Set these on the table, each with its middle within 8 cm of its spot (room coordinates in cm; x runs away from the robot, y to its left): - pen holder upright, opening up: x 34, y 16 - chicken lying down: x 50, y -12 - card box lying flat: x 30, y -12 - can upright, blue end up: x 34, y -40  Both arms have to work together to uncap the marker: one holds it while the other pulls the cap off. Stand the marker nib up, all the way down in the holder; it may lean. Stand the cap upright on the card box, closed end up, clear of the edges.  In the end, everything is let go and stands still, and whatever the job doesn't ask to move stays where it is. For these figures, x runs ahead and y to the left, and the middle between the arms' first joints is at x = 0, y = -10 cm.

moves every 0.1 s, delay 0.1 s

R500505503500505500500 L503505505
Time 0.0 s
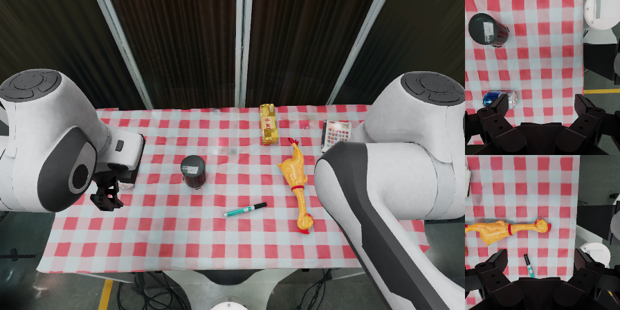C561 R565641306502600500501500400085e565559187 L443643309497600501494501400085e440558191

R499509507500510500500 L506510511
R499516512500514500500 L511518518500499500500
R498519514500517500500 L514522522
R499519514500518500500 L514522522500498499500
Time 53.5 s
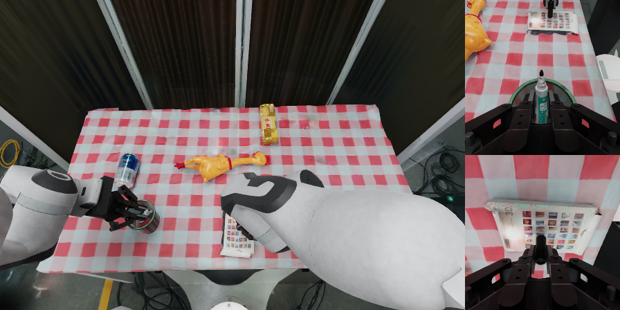C561 R511701302457590498501499400014e555553240 L441692307567575501502500400015e434552241

R500503500 L500504500
R499500500
hold
hold
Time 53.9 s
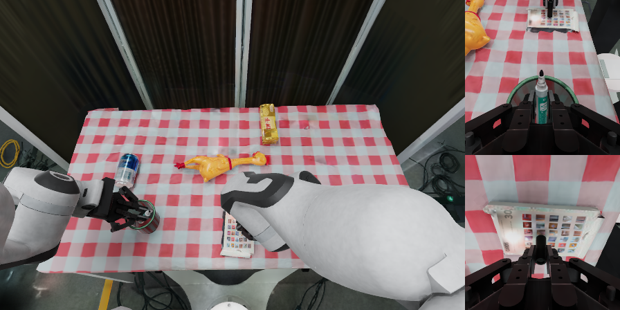C561 R511703303457590498501499400014e554554242 L441694307567575501502500400015e433553243

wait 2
R500501500
R500502499
R500504499
R500505500
R500505501
R499504501
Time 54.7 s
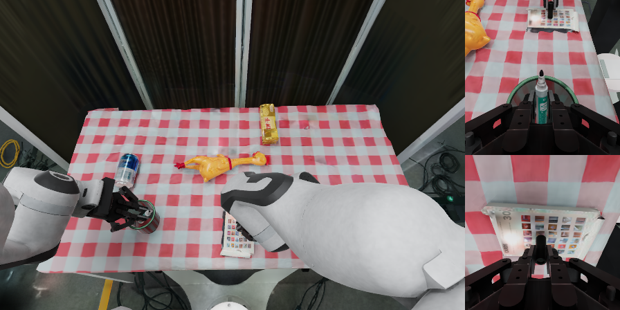C561 R511704302457590498501499400014e553554243 L441693307567575502502501400015e433553243

R500504500
R500504500
R500503500
R500500500
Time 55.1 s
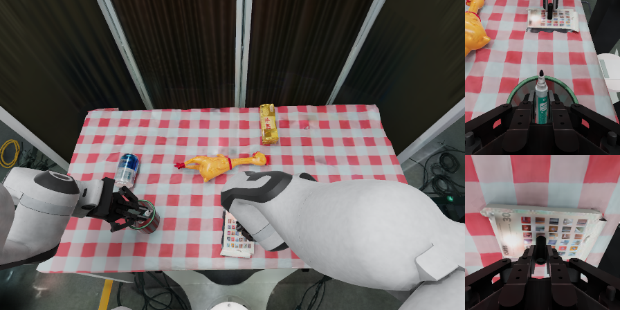C561 R511705302457590499501499400014e553554244 L441693307567575502502501400015e433553242

hold
R500499500
hold
R500499499500500500522 L500500500500500501514
R501500499500500500522 L500499500500500501512
R501499499500500500522 L500499500500500501512
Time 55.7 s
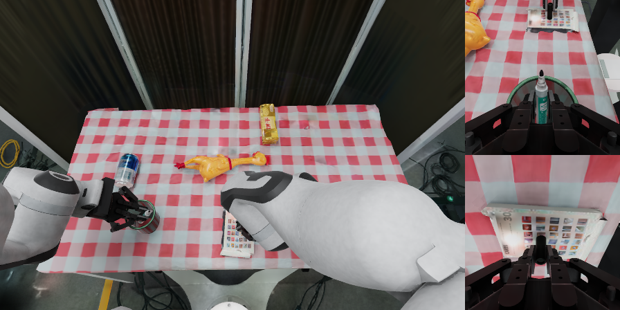C561 R511704302457590499501499400018e553554244 L441693307566575502502501400018e433553242

R501499500500500500514 L500500500500500500505
R504492500500500500505 L499498500
R507486499 L498496501
R513477500 L494486501
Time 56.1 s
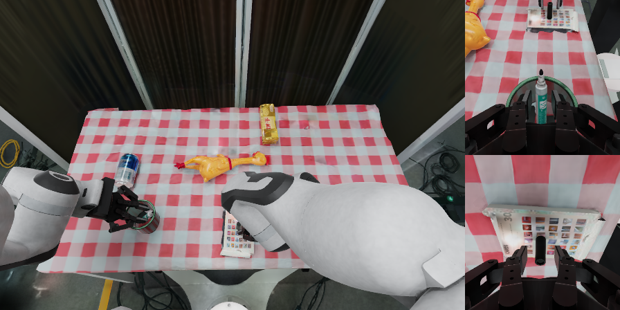C561 R512703302458591499501499400037e554554241 L440693307566575502502501400027e434552241

R518474500 L491477500
R526479500 L489473501499499500500
R531484499 L490475502497499501500
R533488499 L492484507493497503540
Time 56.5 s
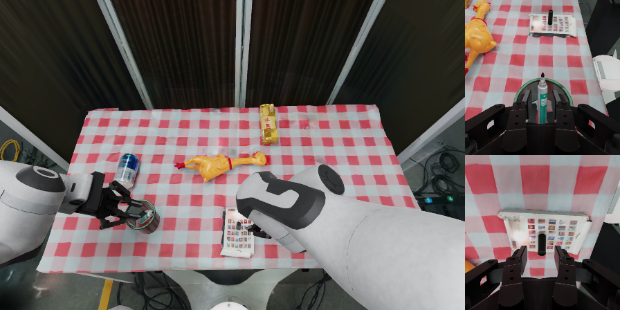C561 R520694303457590499501500400037e561551229 L437685308566575502503500400027e437551236

R533488500499500501500 L492489512491496504540
R532487501 L492496518488494506540
R533487501 L493501521485492507540
R533487500 L493504524485492508537
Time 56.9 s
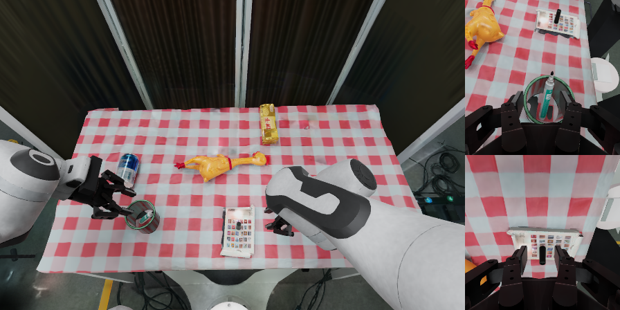C561 R533689303457590499501499400037e565551222 L434681313561579495511485402052e436552237

R533487500500499501500 L493504523485492509529
R533488500 L492503523486491509520
R533488500 L492502523486491510511
R533487501 L493502523486491510500
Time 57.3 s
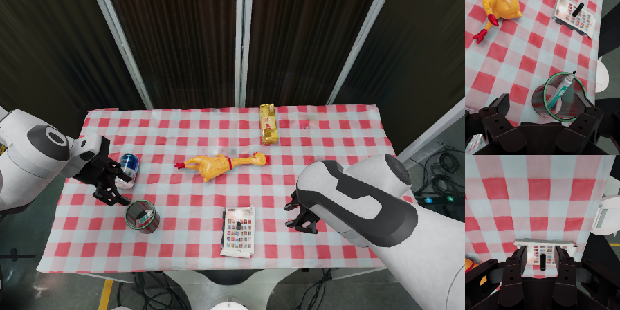C561 R547684304456590499501499400037e567551215 L431682322552584485527467409084e432554246

R533487501500500501500 L493502522486491510500
R533487501 L493502523486491510500
R533488500 L492502522487491510500
R532487501 L493502523487490511500
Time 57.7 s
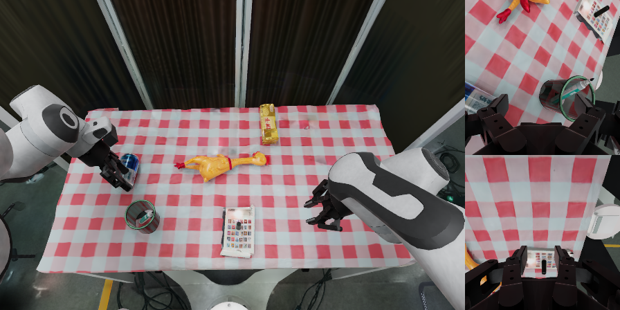C561 R560679304456590499501500400037e568551212 L428683331542587474545456422085e429557255

R533487501499499501500 L492502523487490511500
R533487500 L492502522488491512500
R534488501 L491502523488491512500
R533488501500500501500 L492501523489491512500
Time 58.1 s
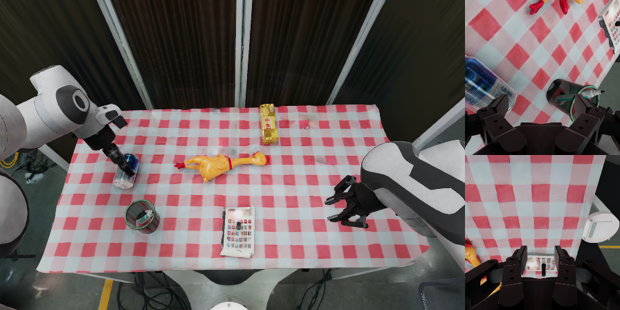C561 R573674305455589499501499400037e568551211 L425685340532588464563452439085e426563265

R533488501 L492501523488490512500
R533488500 L492502523489490513500
R534488501 L492502523489491513500
R533488501499499501500 L493502524490491514500
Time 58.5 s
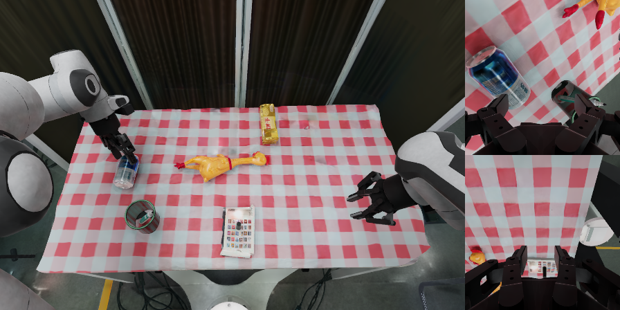C561 R587669305454589499501500400037e569551213 L422686349522586454579457457085e425570276

R534488501 L492501523490491514500
R534488501 L492501523491491514500
R533488501500500501500 L492501523491491514500
R533488501 L491501524491491515500
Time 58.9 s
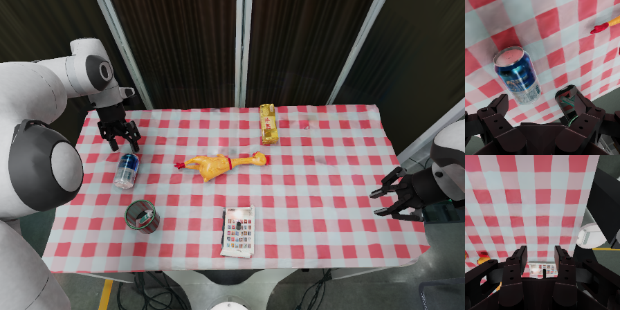C561 R600664306454589499501499400037e572551218 L419687358512583445592469474085e427581287

R534488500 L492502524491491515500
R534488501 L493502523492492515500
R533488501500499501500 L493501521492492515500
R531489501 L494504513494494512500
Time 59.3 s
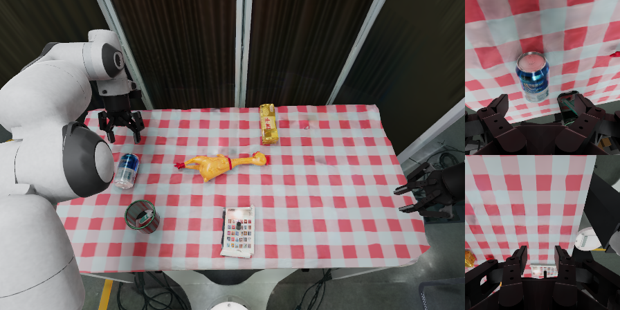C561 R614659307453588499501500400037e574551222 L416688366502577436599488489085e429597297

R526491500 L495506507496497507500
R520493500 L496507502498498505500
R511496500 L497502501499498503500
R510497500499500501500 L500504498
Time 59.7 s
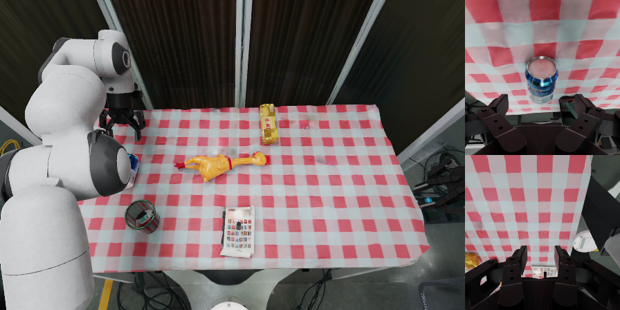C561 R623655307453588499501500400037e577551227 L414691369497573432600499495085e431608302

R510497500 L500506494
R512496500 L499507493
R510497500 L499505495500500501500
R508497500 L499504496
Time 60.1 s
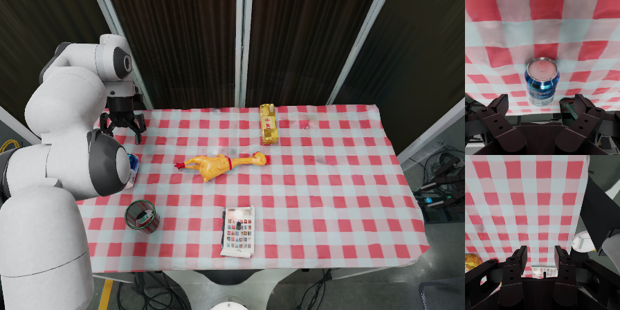C561 R627654307452588499501499400037e578552230 L414693367497573432600499495085e431606302

R508498501 L499505496
R508497501 L500505496
R507497500 L499504496
R505498500 L500502498
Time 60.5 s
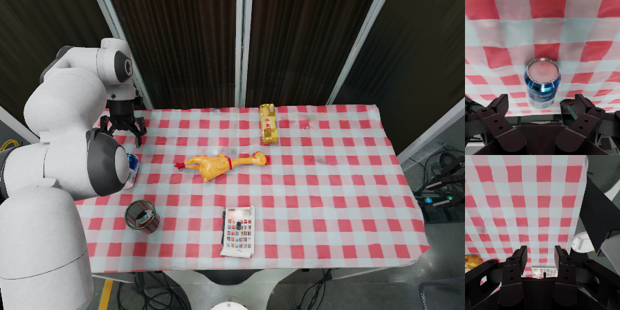C561 R629653307452588499501499400037e578552231 L414695366497573431600500495085e431605301

R502500500
hold
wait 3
L500505495
L499511490
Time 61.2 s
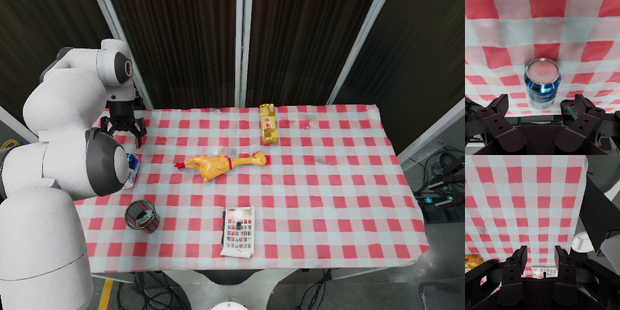C561 R630653307452588499501499400037e579552232 L414696365496573432600500495085e431604301

L499519483500501500500
L500522480500502500500
L500522479
L499521480500502500500
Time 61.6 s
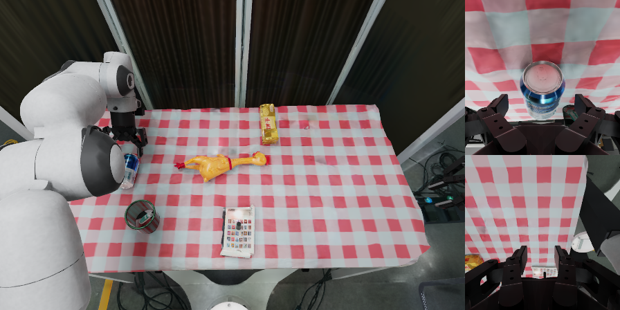C561 R630653307452588499501499400037e579552232 L414703358496572431600500494085e431600299

L498518483
L499516485
L499508493500501500460
L499501498500501500460
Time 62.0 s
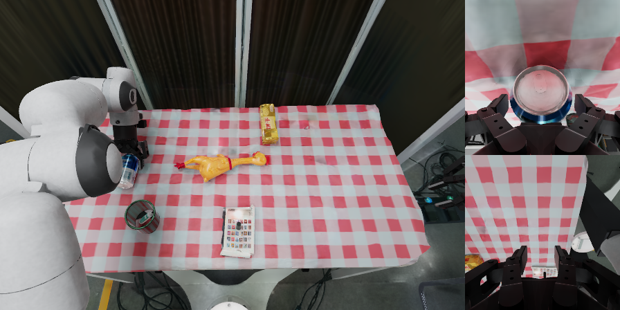C561 R630653307452588499501499400037e579552232 L414710352495572431600500492083e431597298

L499498501500501500460
L500499499500500500460
L500501499500500500460
L500501499500500500460
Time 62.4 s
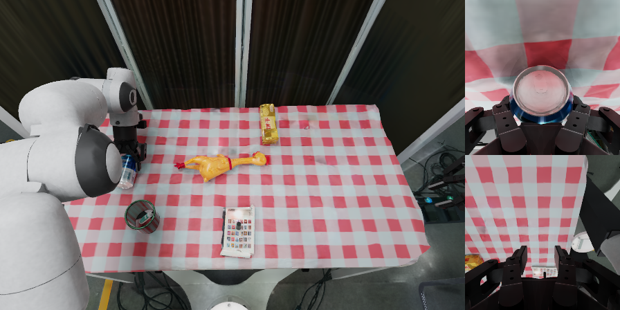C561 R630653307452588499501499400037e579552232 L413710352494573431600500492062e431596298

L500501499500500500460
L500501499500500500460
L500490499
L500479499
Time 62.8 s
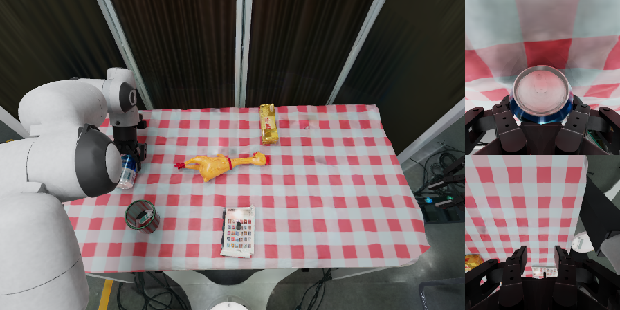C561 R630653307452588499501499400037e579552232 L413710352494573431600500492062e431595297

L500461500
L500450501
L500467500
L500490499
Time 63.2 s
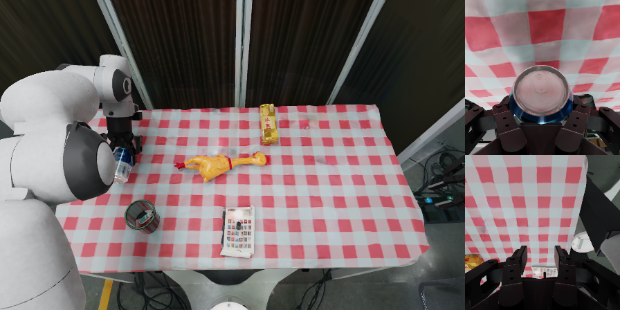C561 R630653307452588499501499400037e579552232 L413696352494573432600500492062e432590294

L500505499
L500502501
L500494503
L500494501
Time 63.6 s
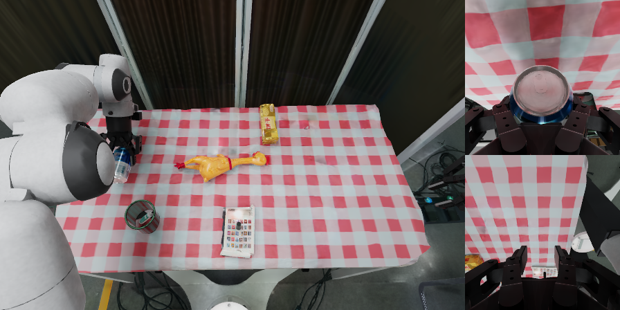C561 R630653307452588499501499400037e579552232 L413696351494573432600500492062e432589294

hold
hold
hold
hold
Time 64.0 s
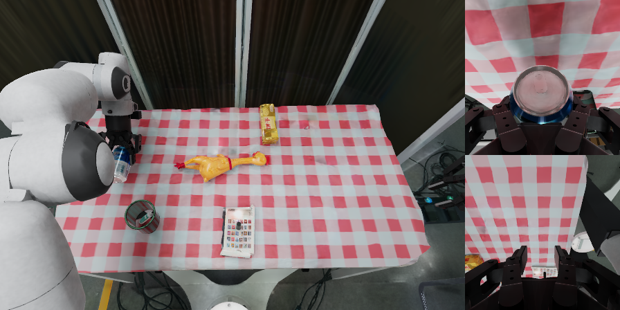C561 R630653307452588499501499400037e579552232 L413695351494573431600500492062e432588293

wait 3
L507495499501501498490
L515489497502502496490
L524482493504502494490
L528479490505503493490
L529482490506503493490
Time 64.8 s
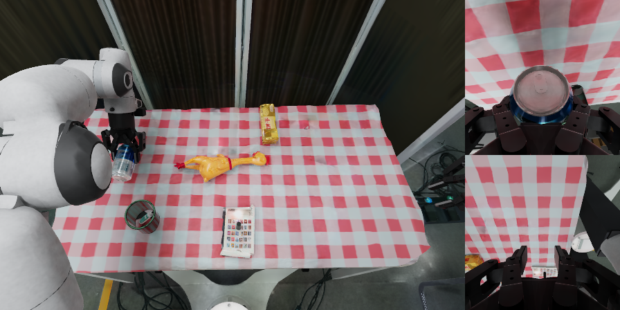C561 R630653307452588499501499400037e579552232 L420690350497575434599494489062e434583290

L529485490506503493490
L530488491505503492490
L530489490505503492490
L530491490506503493490
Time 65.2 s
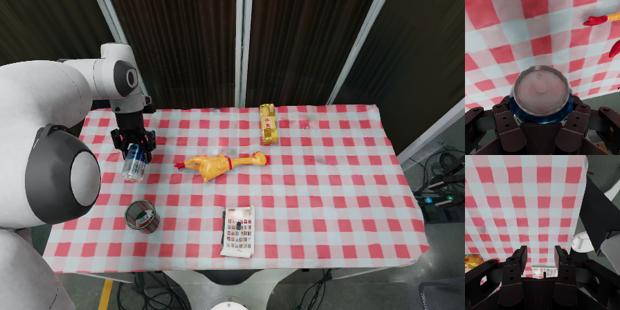C561 R630653307452588499501499400037e579552232 L433684347503580440597484483062e436573281

L531492490507503493490
L533494489507504492490
L532496490506504492490
L533499489506504492490
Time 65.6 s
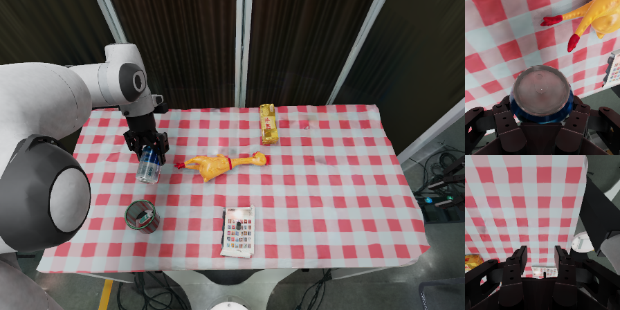C561 R630653307452588499501499400037e579552232 L446681344509585447594475476062e438567273

L534500490507504492490
L534500490508503492490
L534500489508504492490
L534500489507504492490
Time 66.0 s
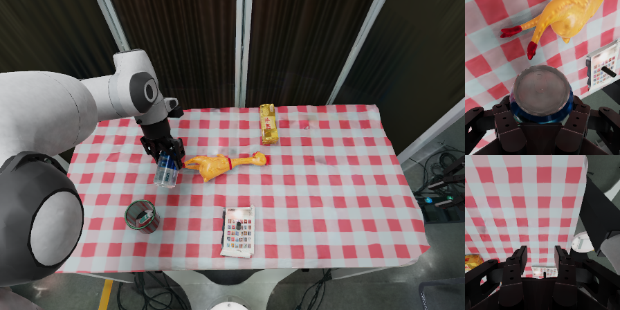C561 R630653307452588499501499400037e579552232 L460681340516588455589467468062e440562267

L534500489507504493490
L534500490508504493490
L534500490508504493490
L534500489508504493490
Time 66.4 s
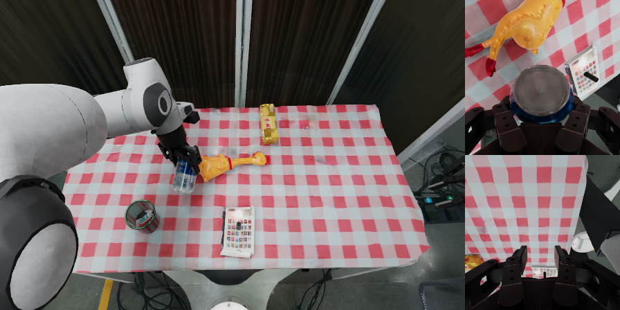C561 R630653307452588499501499400037e579552232 L474680337523590463582462458062e443559260

L534500490508504493490
L534500490509504493490
L534500489508504493490
L534500490508503494490
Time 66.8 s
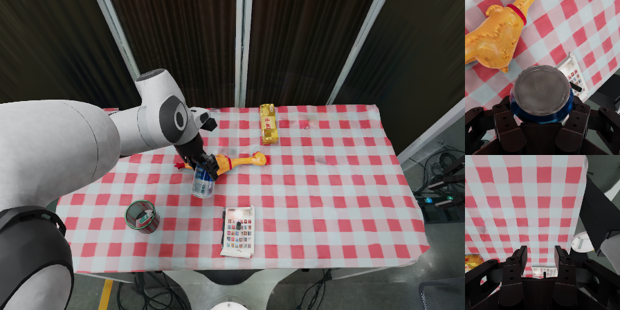C561 R630653307452588499501499400037e579552232 L489680333530591471575459448062e445556254

L533500490508504494490
L533500490509504494490
L533500490509504493490
L533500491509504493490
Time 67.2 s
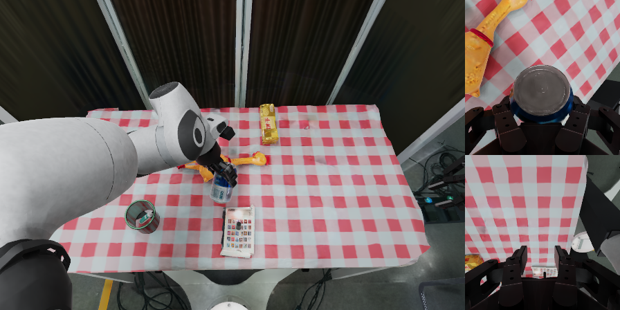C561 R630653307452588499501499400037e579552232 L503680329537591480567459439062e448555250

L534500490509504494490
L534500490509503495490
L534499490509503494490
L533499491509504494490
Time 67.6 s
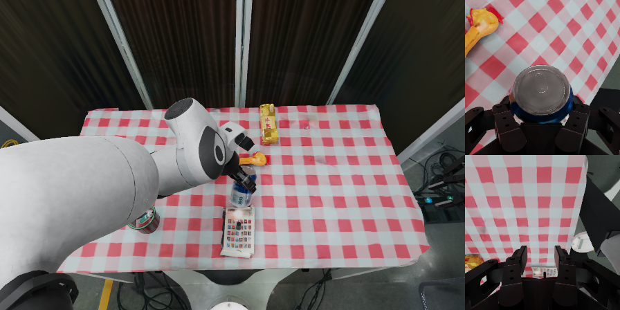C561 R630653307452588499501499400037e579552232 L517680325544589488560461430062e451554247

L532500492510504494490
L533501491510503495490
L534501490510503495490
L533501491510503495490
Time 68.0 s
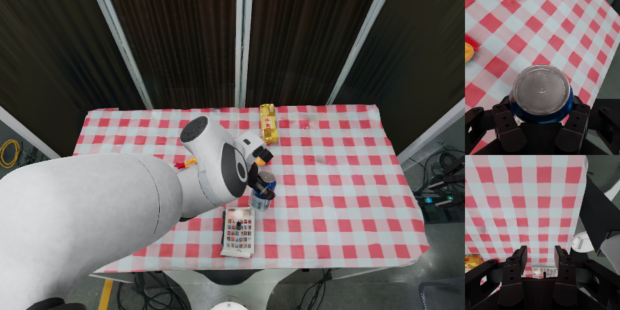C561 R630653307452588499501499400037e579552232 L531680322551586497552467421062e454555246

L533500493510503495490
L534501493509503495490
L534501493509503495490
L534501493510503495490
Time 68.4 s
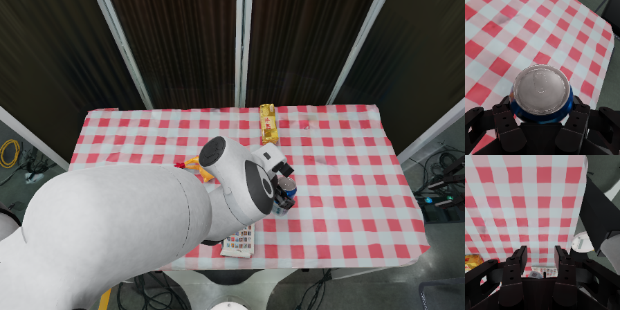C561 R630653307452588499501499400037e579552232 L545680318557582505545474415062e458556248

L533502492511503496490
L533504492510503496490
L533506493510503496490
L532509494510503496490
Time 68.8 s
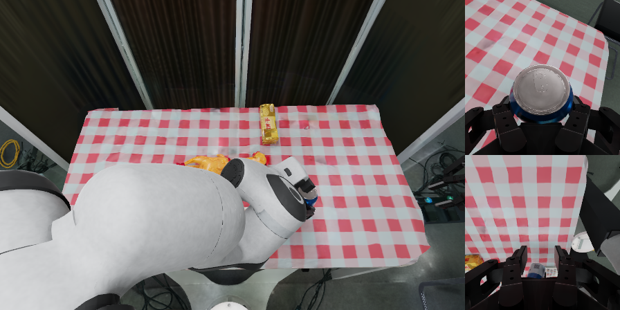C561 R630653307452588499501499400037e579552232 L559681314562577513539484409062e463559254

L530510494510502496490
L519506497506501498490
L516508498506500498490
L517512497507501498490
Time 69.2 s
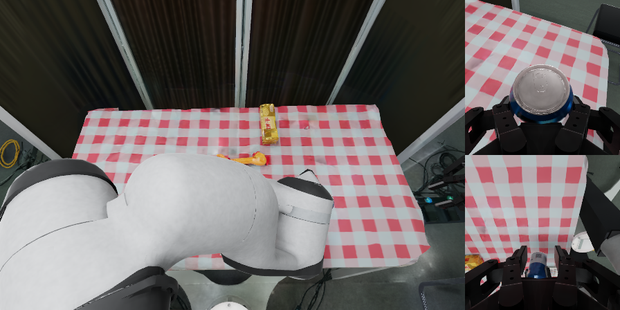C561 R630653307452588499501499400037e579552232 L570684312566572519535493407062e471565259

L515511495505501499490
L511512496503501500490
L504511502
L506514500503500499490
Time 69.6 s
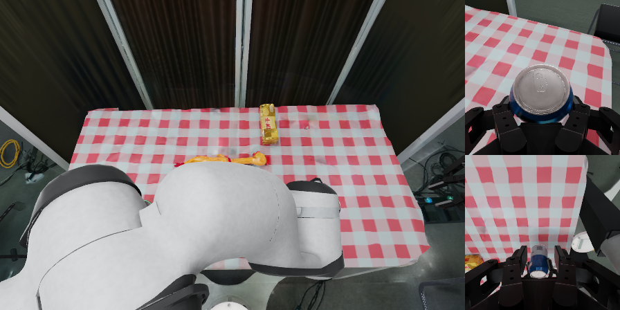C561 R630653307452588499501499400037e579552232 L576689311568570523533498406062e477567258

L505515496
L502509499
L499507502
L499507500
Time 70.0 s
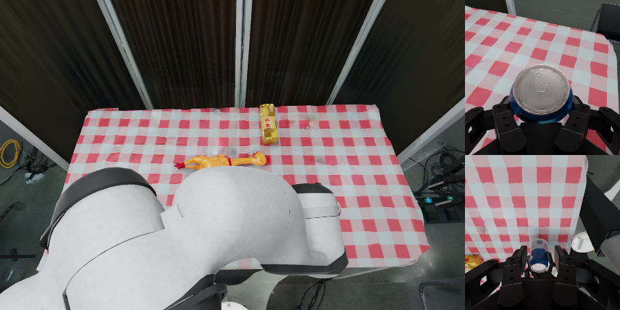C561 R630653307452588499501499400037e579552232 L578694310569569524533500406062e481570258

L500508498
L500507498
L500507500
L500504500e505501496
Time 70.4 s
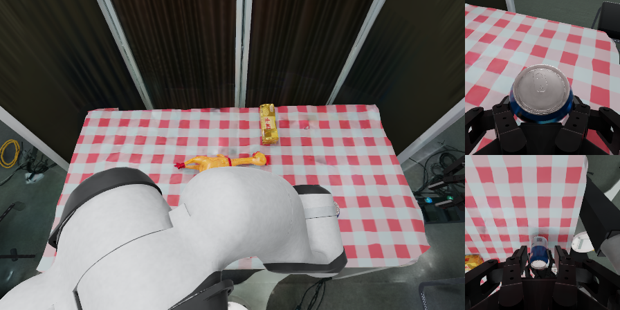C561 R630653307452588499501499400037e579552232 L578697310569569524533500406062e482571259

Le503499495
L499500498
L498499498
L497499500
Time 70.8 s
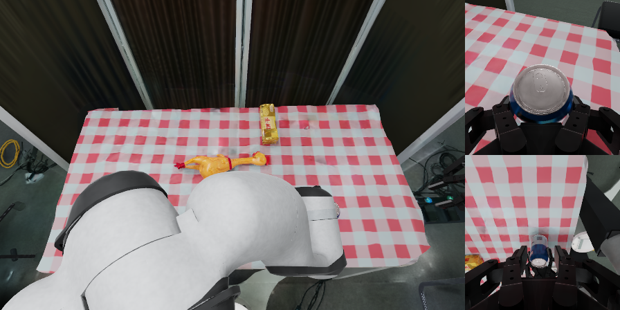C561 R630653307452588499501499400037e579552232 L578698310569569524533500406062e484572258

L499499498
L500500497
hold
hold
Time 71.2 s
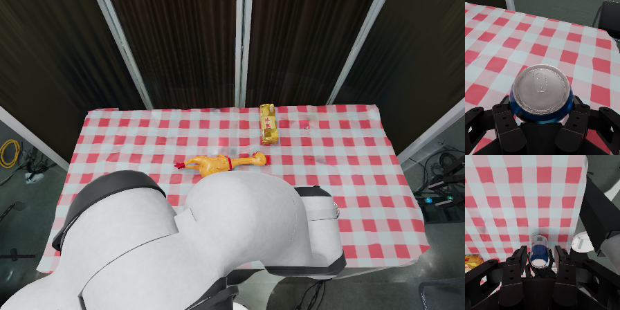C561 R630653307452588499501499400037e579552232 L578698310568569524533500406062e483571258

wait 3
L500502500
L500504500
L500506500
L501507500
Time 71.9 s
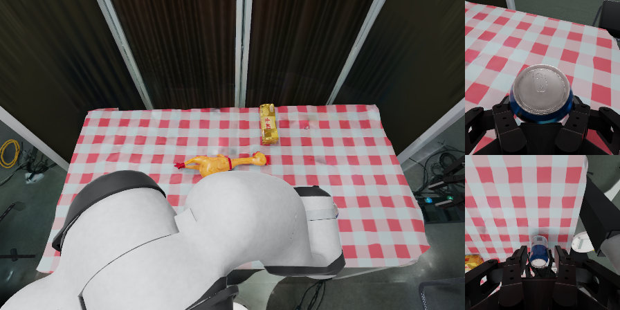C561 R630653307452588499501499400037e579552232 L577698310568569524533500406062e483571258

L501507500
L501506501
L501506501
L501507501e507503496
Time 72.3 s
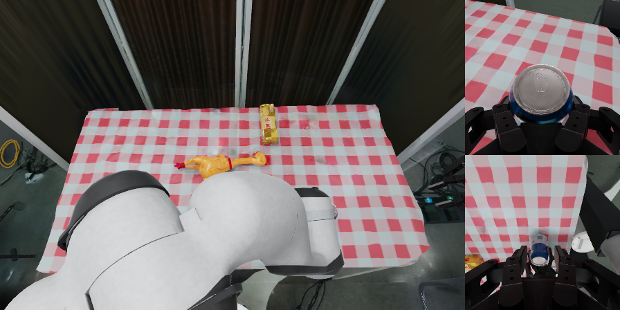C561 R630653307452588499501499400037e579552232 L578700310568569524533500406062e484572258

L501509500e508504495
L500500500
L500500500500500500490
hold
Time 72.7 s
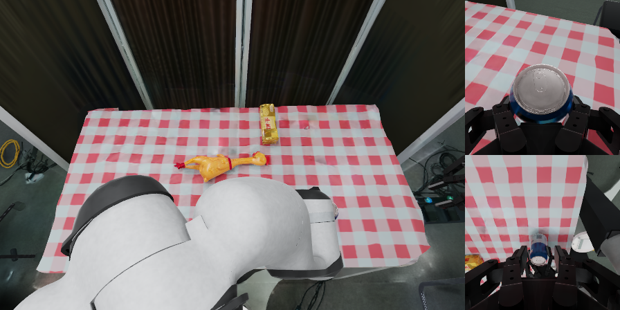C561 R630653307452588499501499400037e579552232 L578700310569569524533500406062e486572257

hold
hold
hold
L500500500500500500523
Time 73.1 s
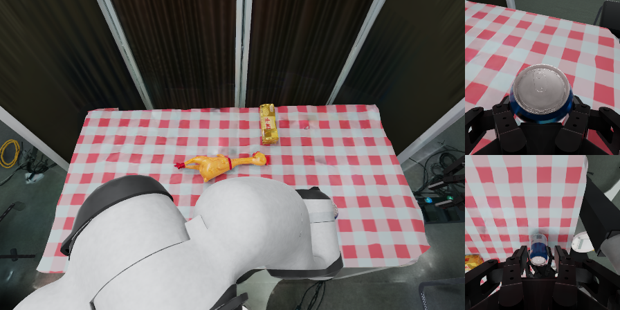C561 R630653307452588499501499400037e579552232 L578700310569569524533500406062e486572257

L500500500500500500523
L499500500500500500523
L498500500500500500517
L492495497500500500508
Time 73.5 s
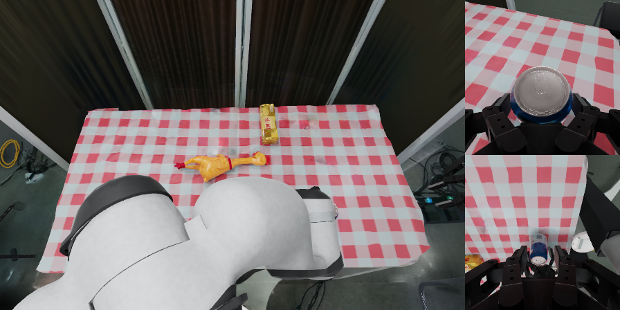C561 R630653307452588499501499400037e579552232 L578700310569568524533500406081e485572257

L488489496
L482481493500500501500
L480478492
L482474493497500506500
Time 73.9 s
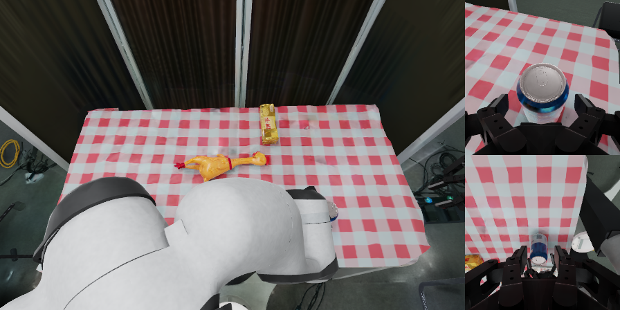C561 R630653307452588499501499400037e579552232 L573694309568569525534501406085e481568254

L486470494496500509500
L491476496495501511500
L497482497496501509500
L498492499498500506500e494496498
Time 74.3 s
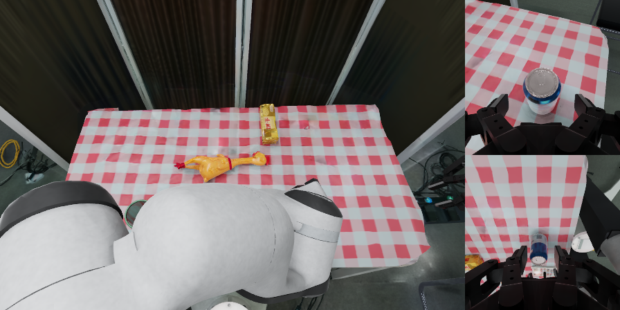C561 R630653307452588499501499400037e579552232 L568684307560577521533500406085e473562251

L499490506499500504500e495495491
L499488503499500504500
L497489498497500506500
L497493495498500506500
